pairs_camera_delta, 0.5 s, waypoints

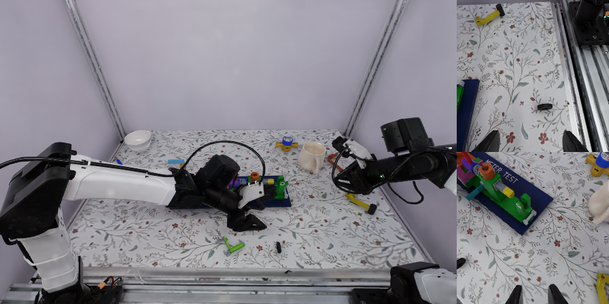R 310 74 607, -42 25 87, 76 -43 49, 21. L 88 176 592, 82 45 35, -4 66 -75, 54. Camera 660, -2 -77 -64

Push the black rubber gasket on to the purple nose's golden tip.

R: grip=-1 | L: position x=+19 y=+59 z=+31 rotation rx=-1.6 ry=-10.0 rz=+2.2 grip=-1
